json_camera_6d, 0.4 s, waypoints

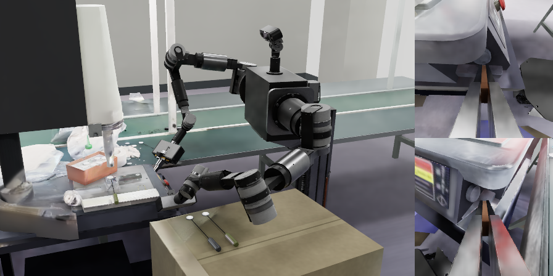R -255 162 2116, -52 77 -36, -76 -22 61, 0. L -156 283 1807, -29 31 90, 93 -13 34, 0. Base. Camera 865, 0 -94 -34
{"right": {"position": [-0.255, 0.162, 2.116], "rotation": [-0.393, -0.594, -0.702, -0.758, -0.224, 0.613], "gripper": 0.000}, "left": {"position": [-0.156, 0.283, 1.807], "rotation": [-0.225, -0.941, 0.253, 0.930, -0.130, 0.344], "gripper": 0.000}, "base": [0.000, 0.000, 0.000]}

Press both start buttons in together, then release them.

{"right": {"position": [-0.259, 0.168, 2.112], "rotation": [-0.393, -0.594, -0.702, -0.757, -0.224, 0.613], "gripper": 0.000}, "left": {"position": [-0.158, 0.282, 1.810], "rotation": [-0.225, -0.941, 0.253, 0.930, -0.130, 0.344], "gripper": 0.000}, "base": [0.000, 0.000, 0.000]}
